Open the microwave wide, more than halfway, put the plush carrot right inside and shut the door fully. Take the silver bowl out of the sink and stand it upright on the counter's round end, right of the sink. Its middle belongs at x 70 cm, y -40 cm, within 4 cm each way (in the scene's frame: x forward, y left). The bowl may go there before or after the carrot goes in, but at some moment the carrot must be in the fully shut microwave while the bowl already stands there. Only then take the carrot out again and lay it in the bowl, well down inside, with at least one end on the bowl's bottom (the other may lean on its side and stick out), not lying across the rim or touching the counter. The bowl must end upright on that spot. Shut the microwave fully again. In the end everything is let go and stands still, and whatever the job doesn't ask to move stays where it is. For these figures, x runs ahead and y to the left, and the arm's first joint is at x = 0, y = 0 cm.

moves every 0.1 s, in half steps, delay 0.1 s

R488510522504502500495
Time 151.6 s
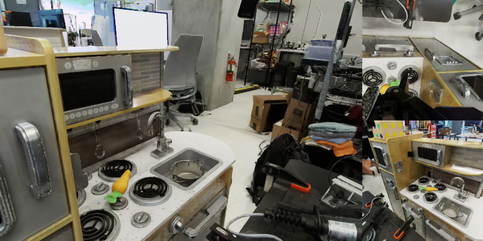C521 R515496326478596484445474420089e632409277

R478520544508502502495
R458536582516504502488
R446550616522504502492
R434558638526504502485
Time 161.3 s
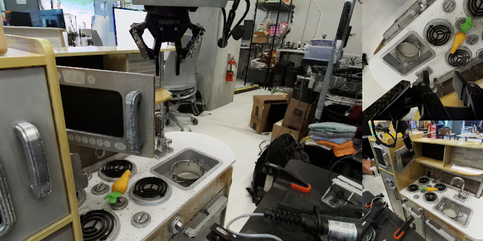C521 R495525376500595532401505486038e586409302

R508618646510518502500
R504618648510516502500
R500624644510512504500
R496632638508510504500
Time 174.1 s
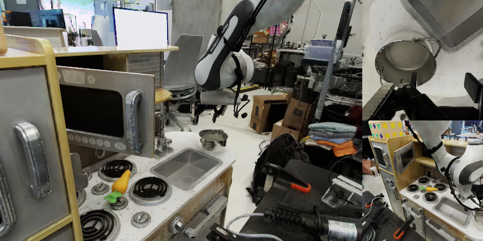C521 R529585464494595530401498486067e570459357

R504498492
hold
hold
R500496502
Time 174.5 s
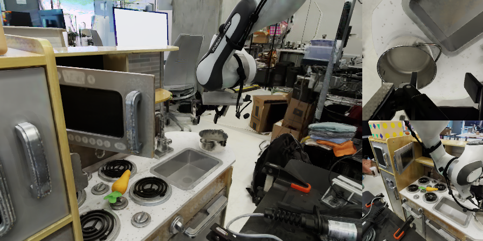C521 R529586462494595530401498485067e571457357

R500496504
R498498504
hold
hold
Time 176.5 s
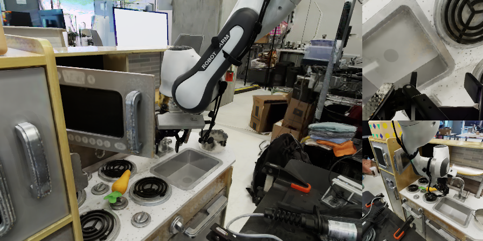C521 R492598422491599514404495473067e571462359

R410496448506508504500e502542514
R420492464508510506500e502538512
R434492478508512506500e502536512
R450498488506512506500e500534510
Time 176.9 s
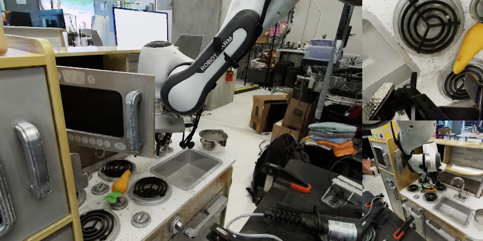C521 R477595410489598516404494471067e571465360

R470504500504512504500e500530508
R486514506502510502500e498526506
R498520510500510500500
R502522510500508498500
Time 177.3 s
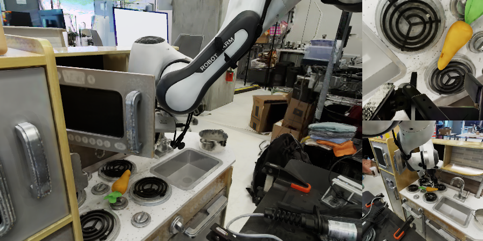C521 R470592407485597519404491473067e572466361

R502522510500508498500
R502520510500508498500
R502520508500508498500
R500518508500506498500
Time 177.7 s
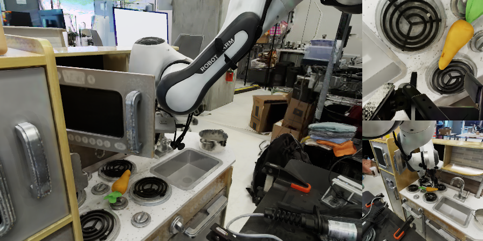C521 R470592408486597519404491474067e572467361

R498514504
R498508502
hold
hold
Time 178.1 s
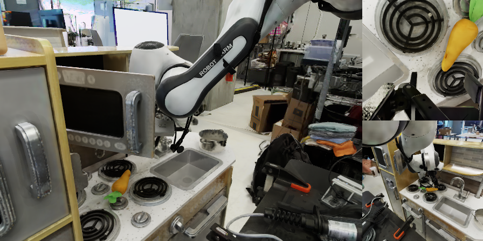C521 R470595409487597519403491477067e572469361

R498496500
R500496500
R502496500
R504498500
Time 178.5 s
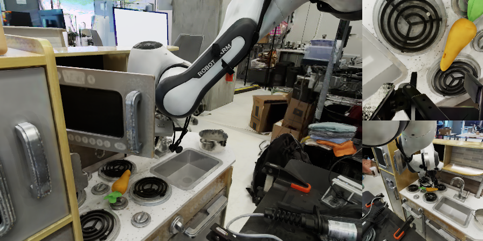C521 R469595409487597519403491477067e571470361

R504498500
R504498500
R504498500
R504498500
R504498500
R504498500
R504498500
R504498500
R504498500
R504498500
R504498500
R504498498
R502498498
R502500496
hold
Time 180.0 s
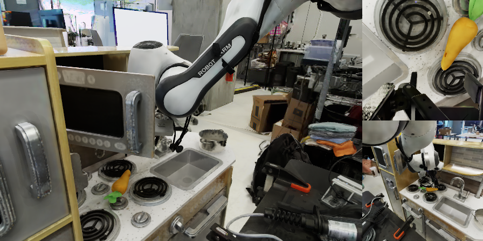C521 R470595409487597520403492476067e571469361

hold
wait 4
R478512486
R458526470500500498500
R438546458
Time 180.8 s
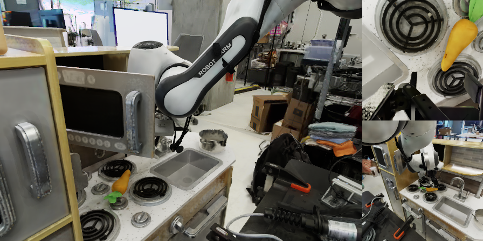C521 R470595408487597520403492476067e570470361

R422564454502502496500
R430582474
R444596496
R462598516
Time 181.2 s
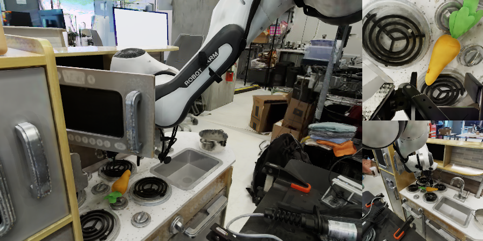C521 R462600400489597521403495475067e564474357

R476596528
R482586530
R482576528
R480556522
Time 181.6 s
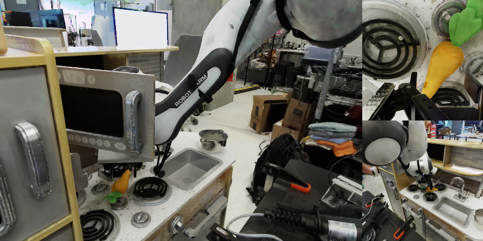C521 R460611402490597521403495477067e560484356

R482540516
R484528512
R486522510
R490520508
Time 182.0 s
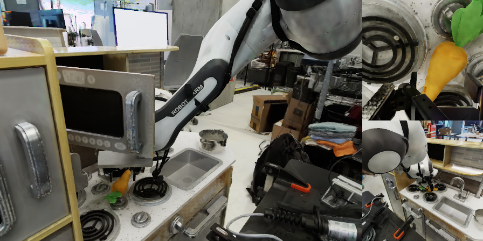C521 R459614403490597521403495477067e559488355

R492522508
R494522506
R494516506
R494508504
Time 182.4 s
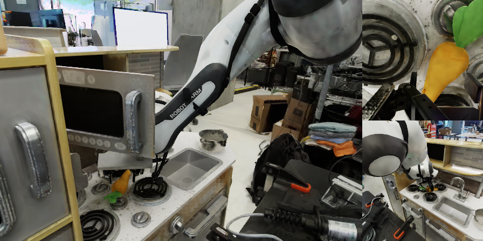C521 R458616403490597521403495476067e558490355

R494498502
R494494500
R498494498
R500496496
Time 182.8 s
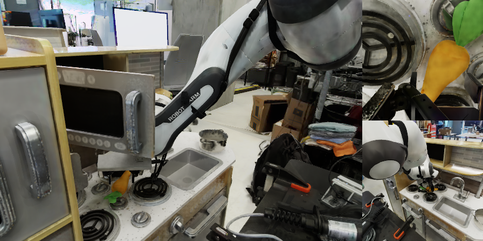C521 R457617404489597521403494476067e558493354

R504498496
R504498498
R506500498
R506500498
R506500498
R506500498
R504500498
R504498498
R502498498
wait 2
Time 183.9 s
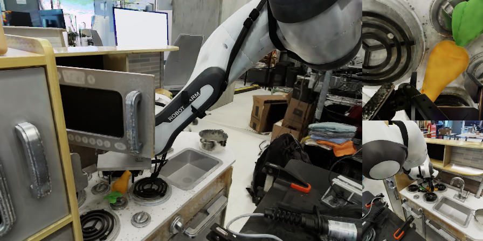C521 R457617404489597521403494477067e558493354

hold
R502498500500500500460
R502498500500500500460
R502498500500500498460
R500498500500500500460
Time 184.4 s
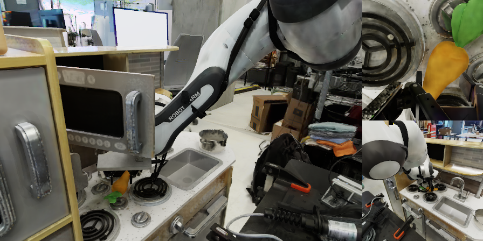C521 R458617404489597520403494477050e558493354

R500496500500500500460
R500496500500500500464
R500498500500500500470
R500498500500500500470
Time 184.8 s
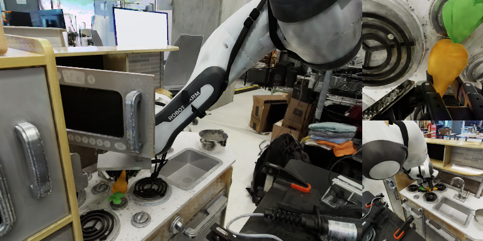C521 R457617404489597520403494477030e558492354

R500498500500500500470
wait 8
R504472496
R510442494
R540406490
R570380486
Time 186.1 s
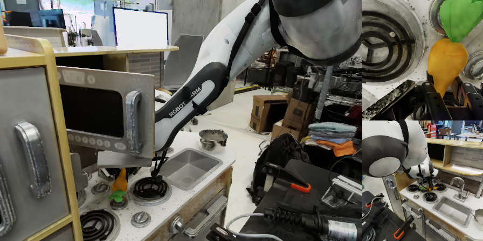C521 R458613404489597520403494476029e559488355

R592390484
R606406482
R580442480
R548468480
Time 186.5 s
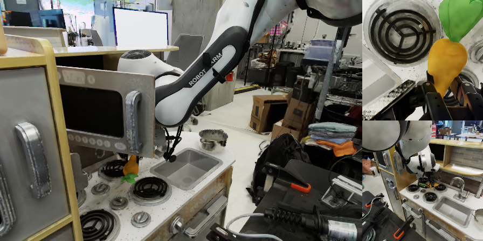C521 R468599404490598520403495477028e567472359

R516486482
R496494486
R486496492504500506490
R484494500504500506490
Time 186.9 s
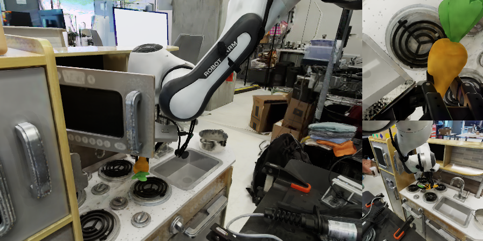C521 R474597401491598518403496477028e571466360

R486494504504500504490
R490496504
R492496504
R494498502
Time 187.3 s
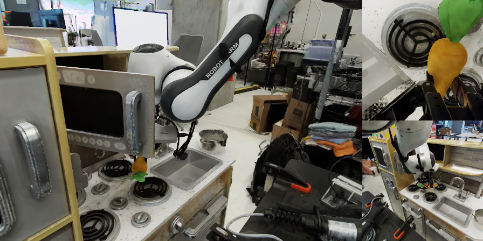C521 R473596401490597520403494477028e571465360

R496500502
R496500502
R498502504
R498502504
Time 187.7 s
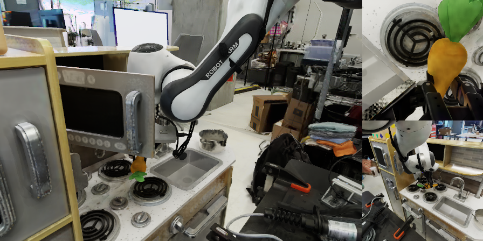C521 R473596401489597520403494477028e571465360

R500502504
R500502504
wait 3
R500504500
R500504500
R500504500
R500504500
R500504500
R500504500
R500502498500498500490e500500500
R496496494498492502490e502496500
R490486486498484506490e504486498
R484474478498474508490e506474494
R480458466496464514490e508460492
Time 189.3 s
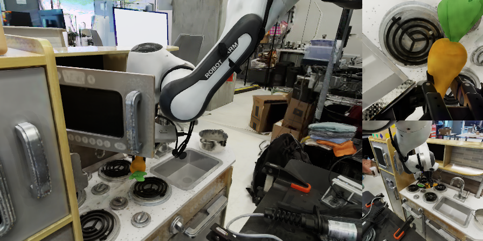C521 R471595401488597520404494473028e571465360

R482444458496456516490e512444486
R486428454498452518490e516428482
R494414456502448520490e520416476
R500404456508446522490e522406472
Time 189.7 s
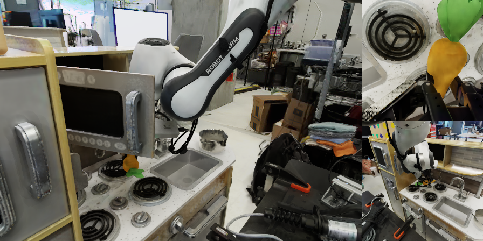C521 R465590397475596515413485454028e571462359

R506396460512444522490e526400466
R514392466518446524490e528398462
R522386474522448524490e530398458
R530384482528452524490e532398456
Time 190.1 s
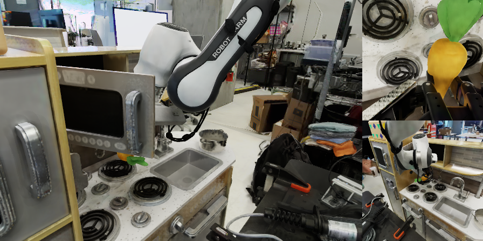C521 R461577393459591511432478430028e573453356

R538384490532456522490e532402452
R546386498536460522490e534406450
R552390504540466520490e534410450
R558396508540470518490e534416450
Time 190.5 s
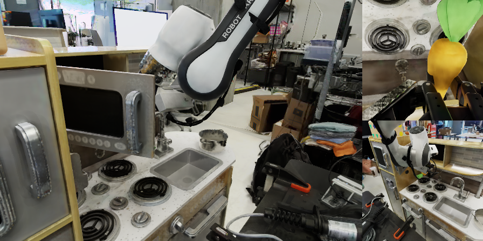C521 R461562393444582514452482414028e576443352

R562404508540476514490e532424452
R562414510538482510490e530432454
R558426510532486508490e526440458
R552440504526490504490e522450462
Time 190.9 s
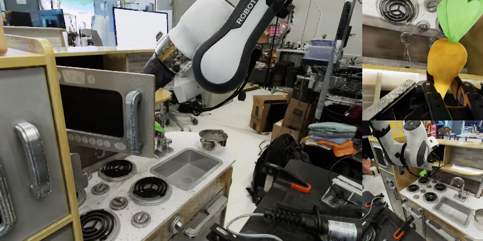C521 R465549397435573522465496407028e579436347

R546456500520494502490e520460470
R536470496512496502490e516470476
R530482492506498500490
R524488492
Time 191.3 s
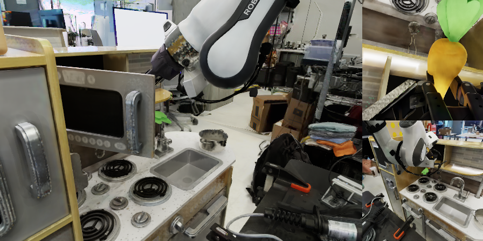C521 R469544398433570526468504405028e580432344

R522488492
R522488492
R520488492
R520490492
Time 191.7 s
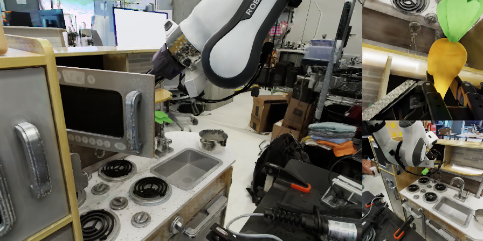C521 R469544398433570526468505405028e580431344

R516492494
R510494496
R504498498
hold
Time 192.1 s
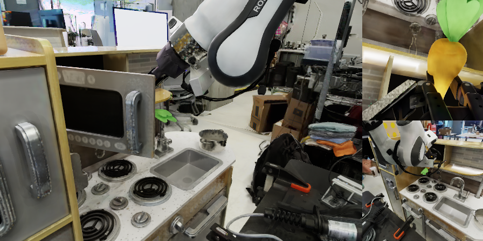C521 R472543397433570526469506405028e582430342

R496502502
R496502502
R496502502
R496502502
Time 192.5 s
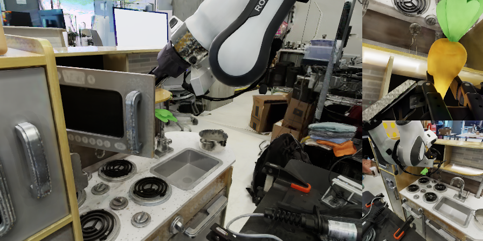C521 R472542397433570526468505405028e582429342

R494502502
R494502502
R494502502
R494502502
R494502502
R494502502
R494502502
R496502502
R496502500
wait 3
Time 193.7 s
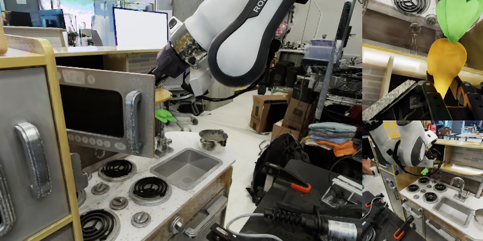C521 R472543397433570526468505405028e582430343

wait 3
R474500504508494502490
R446500508516488506490
R408502514526478508490
R380506520532472510490
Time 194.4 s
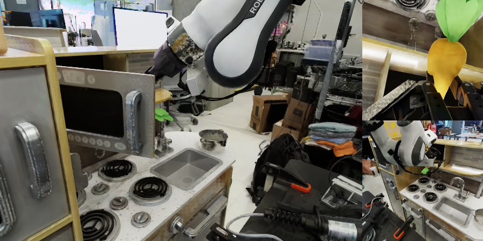C521 R468542397431568526471508405028e580431343

R364512526536468512490
R358514530538466512490
R366520536534472512490
R374522538528476510490
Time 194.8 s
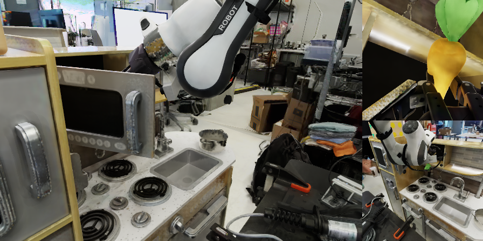C521 R450541398424560525485521403028e571441347

R390526538520486508490
R402530536514492504490
R424534530510496502490
R440536522506496500490
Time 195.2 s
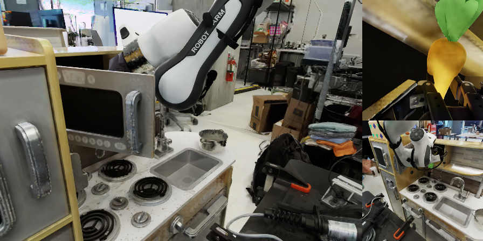C521 R436544402420555524491528405028e565453351

R462526514506498498490
R476518512
R486510508e494516502
R490504504e498508502
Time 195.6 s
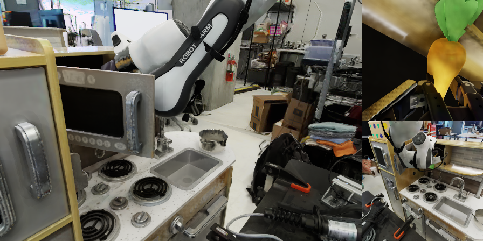C521 R431548404419554524491529405028e562460352

R492504502
R494504500
R498506500
R502504500
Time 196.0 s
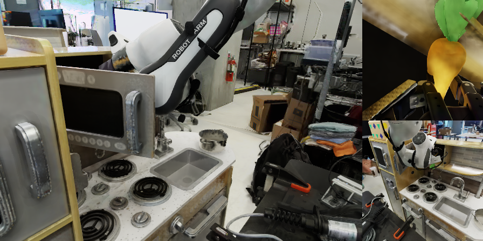C521 R430548404420554525492531405028e562461353

R502504500
hold
hold
hold
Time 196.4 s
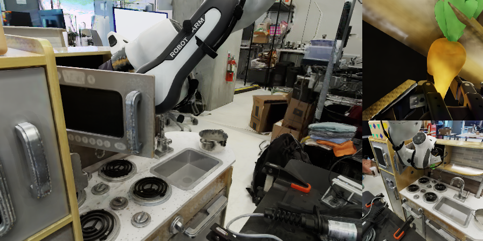C521 R430548405420555525492531405028e562461353

hold
hold
R502498498498500500532
R502500498498500500532
R502500500500500500532
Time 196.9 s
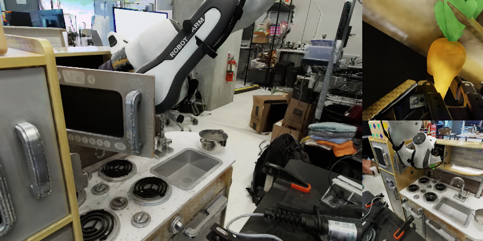C521 R430548405420555525492531405032e562461353

R502500500500500500524
R502500498500498500516
R500500500500498500507
hold
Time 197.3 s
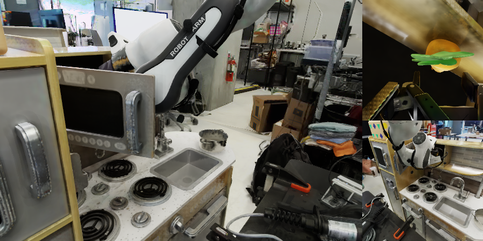C521 R430548404420555524492531405060e563461353

hold
hold
hold
hold
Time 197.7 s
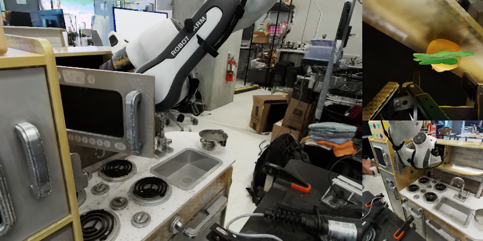C521 R430548405420555524493531405060e563461353

hold
hold
R526486498500502498500
R552472494
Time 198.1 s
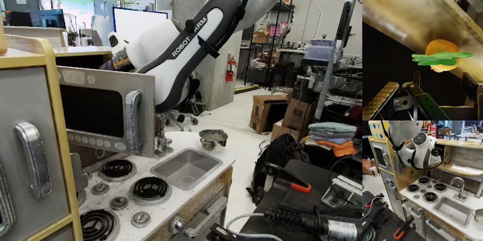C521 R430549404420555524493531405060e564460354

R596448488494508490500
R636424482490516484500
R642410480478534476500
R638406478468550470500
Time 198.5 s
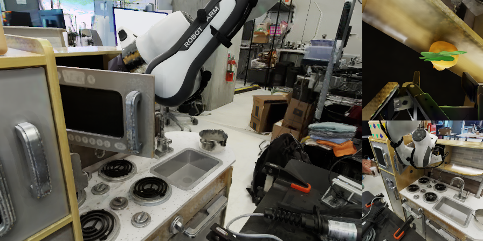C521 R438544405422557525491529405060e567452352

R626410468460562464500
R618410460458568464500
R616410440460572466500
R618414426464576470500
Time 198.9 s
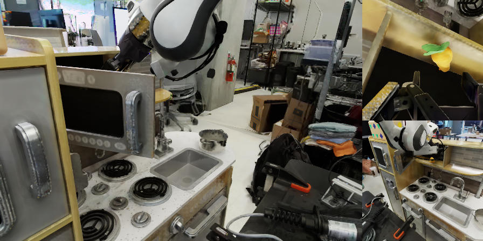C521 R452534402440574530470514406060e571431336

R622420402466578474492
R622424380466580478492
R622430366466580478490
R622434364468580478500
